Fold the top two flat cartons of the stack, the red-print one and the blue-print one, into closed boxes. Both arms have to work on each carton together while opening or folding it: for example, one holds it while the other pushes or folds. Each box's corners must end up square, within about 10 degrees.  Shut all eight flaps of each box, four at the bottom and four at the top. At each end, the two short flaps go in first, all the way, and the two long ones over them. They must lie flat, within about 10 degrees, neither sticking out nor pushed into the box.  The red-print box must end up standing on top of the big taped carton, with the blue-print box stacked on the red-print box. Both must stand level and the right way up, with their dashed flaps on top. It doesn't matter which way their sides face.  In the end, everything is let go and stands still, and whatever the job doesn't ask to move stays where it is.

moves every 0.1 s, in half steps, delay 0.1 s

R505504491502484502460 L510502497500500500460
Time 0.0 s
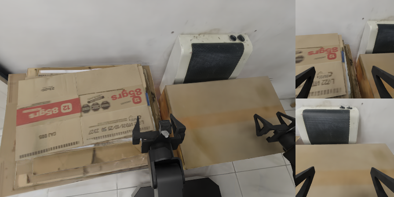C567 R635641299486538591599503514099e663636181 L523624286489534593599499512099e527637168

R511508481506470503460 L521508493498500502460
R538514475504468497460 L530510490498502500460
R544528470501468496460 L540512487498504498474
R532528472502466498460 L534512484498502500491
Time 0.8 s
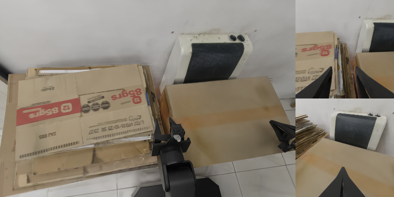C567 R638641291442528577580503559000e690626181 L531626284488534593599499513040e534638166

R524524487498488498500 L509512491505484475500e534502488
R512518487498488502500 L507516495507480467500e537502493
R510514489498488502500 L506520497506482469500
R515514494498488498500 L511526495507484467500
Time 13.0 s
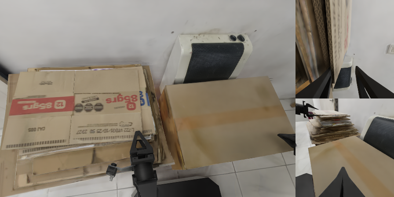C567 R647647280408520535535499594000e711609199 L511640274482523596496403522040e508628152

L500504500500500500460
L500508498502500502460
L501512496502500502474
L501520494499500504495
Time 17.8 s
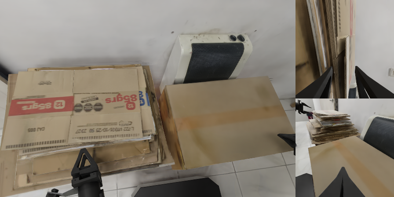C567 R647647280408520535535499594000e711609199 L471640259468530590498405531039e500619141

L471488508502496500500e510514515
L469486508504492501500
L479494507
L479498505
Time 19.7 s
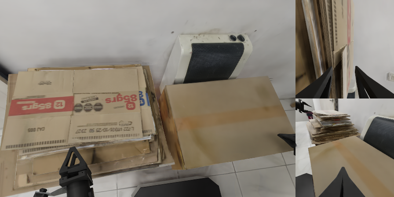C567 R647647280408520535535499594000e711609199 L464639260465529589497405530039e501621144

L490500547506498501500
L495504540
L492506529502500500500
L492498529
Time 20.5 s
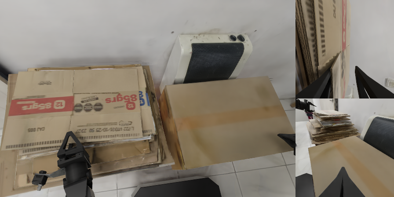C567 R647647280408520535535499594000e711609199 L460638272463526589495404526039e500624155

L496498518
L496500516
L494500515
L494496513
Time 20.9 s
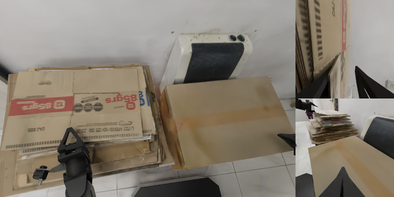C567 R647647280408520535535499594000e711609199 L459638275463526589495403526039e499625158

L495496507
L496496503
L498496502
L498496502
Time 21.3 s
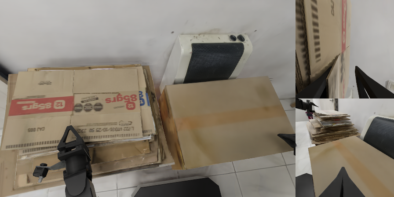C567 R647647280408520535535499594000e711609199 L459639276463526589494404526039e499625159

L498494502
L498494502
L498496500
hold
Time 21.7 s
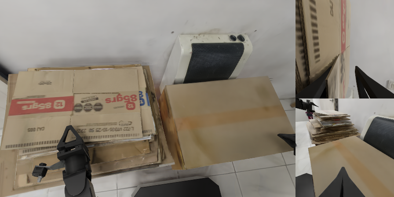C567 R647647280408520535535499594000e711609199 L459638276463526589496404526039e498624159

hold
L500506498504500501461
L500512498506500501461
L501526494502500498475
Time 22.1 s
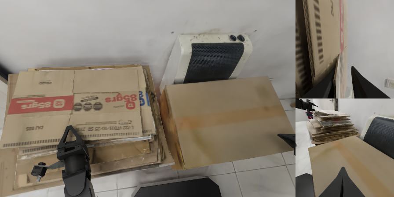C567 R647647280408520535535499594000e711609199 L458637277464523590498403523016e498624159

L503530492500500498495
L505530491502498498500
L507532491
L507530491
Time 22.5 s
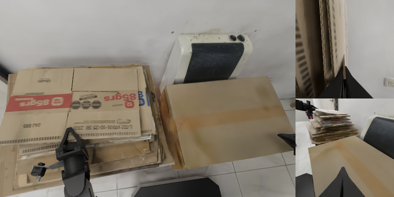C567 R647647280408520535535499594000e711609199 L458639277463519591499402520002e499625159

L507522493
L507516493
L507516493
L507514493
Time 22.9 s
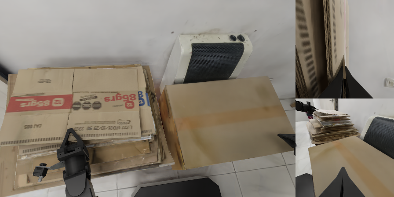C567 R647647280408520535535499594000e711609199 L458640276463519591498402520002e499625159

L505514495
L503510494
L503508494
L503506496
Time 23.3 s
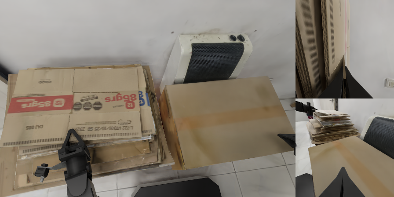C567 R647647280408520535535499594000e711609199 L458641276463520591498402521002e500625159

hold
hold
hold
L498472500498500500499
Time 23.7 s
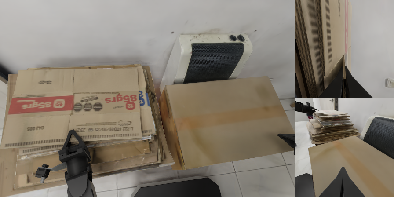C567 R647647280408520535535499594000e711609199 L458642276463521591497402521002e500625159

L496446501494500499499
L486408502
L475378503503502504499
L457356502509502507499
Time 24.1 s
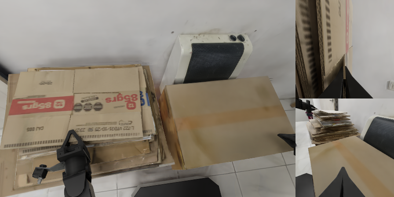C567 R647647280408520535535499594000e711609199 L458637275464529589494404528002e497623159

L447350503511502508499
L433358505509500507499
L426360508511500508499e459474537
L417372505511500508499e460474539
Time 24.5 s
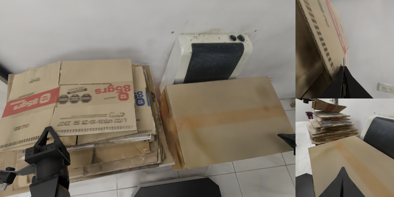C567 R647647280408520535535499594000e711609199 L448618273465529589495404529001e488617159

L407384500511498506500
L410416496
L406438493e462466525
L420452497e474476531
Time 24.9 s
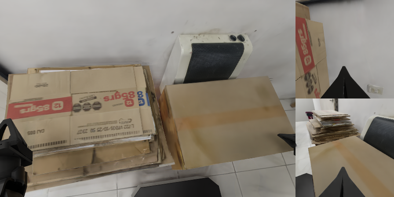C567 R647647280408520535535499594000e711609199 L434601273465524591498403526000e481611163

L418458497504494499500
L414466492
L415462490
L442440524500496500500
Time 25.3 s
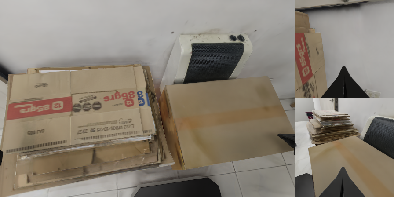C567 R647647280408520535535499594000e711609199 L420598272465525590497403526000e476606168

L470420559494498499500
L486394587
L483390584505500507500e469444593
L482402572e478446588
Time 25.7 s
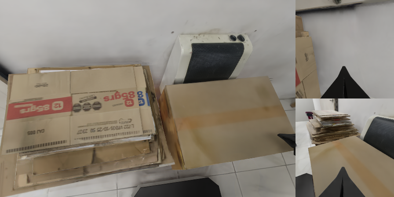C567 R647647280408520535535499594000e711609199 L415585283465527589497404528000e468596178

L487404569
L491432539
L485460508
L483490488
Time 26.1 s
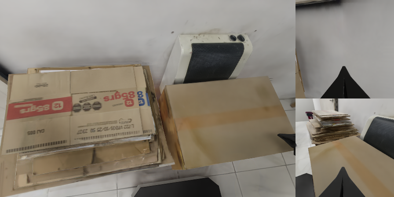C567 R647647280408520535535499594000e711609199 L415571295465526590497404527000e466588192

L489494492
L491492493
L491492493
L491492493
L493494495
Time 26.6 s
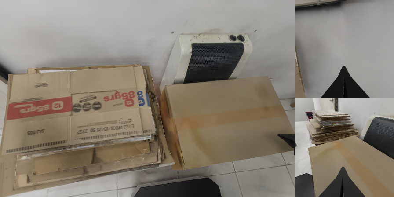C567 R647647280408520535535499594000e711609199 L414571294465526590497404527000e465588191

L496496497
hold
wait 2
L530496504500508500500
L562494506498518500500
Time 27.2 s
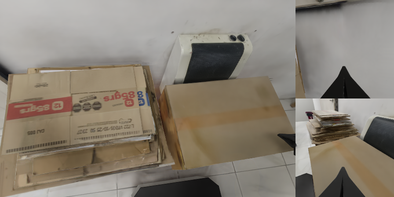C567 R647647280408520535535499594000e711609199 L414571294465527590497404528000e465588191

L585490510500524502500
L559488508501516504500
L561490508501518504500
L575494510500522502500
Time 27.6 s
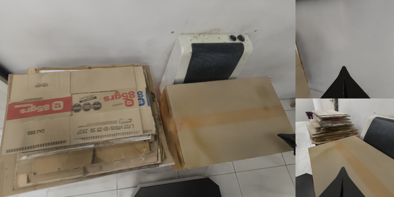C567 R647647280408520535535499594000e711609199 L424570295474528593500404529000e465589189

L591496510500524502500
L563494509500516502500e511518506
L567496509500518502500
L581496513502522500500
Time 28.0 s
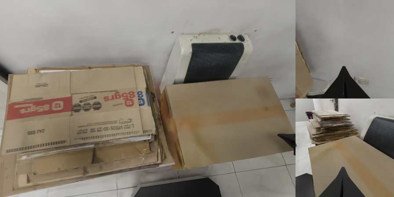C567 R647647280408520535535499594000e711609199 L434569295485529594504405530000e466589189

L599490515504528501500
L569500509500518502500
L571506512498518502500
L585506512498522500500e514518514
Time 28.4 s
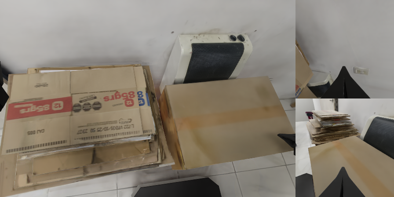C567 R647647280408520535535499594000e711609199 L445567296495528596507404528000e466591189

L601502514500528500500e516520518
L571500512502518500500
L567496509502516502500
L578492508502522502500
